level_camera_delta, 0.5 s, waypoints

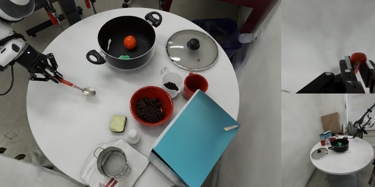R -329 613 380, 52 83 -19, 38 -3 92, 16. Camera 674, 0 89 46, 100 0 0

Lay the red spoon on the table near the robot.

R502537480496500498484
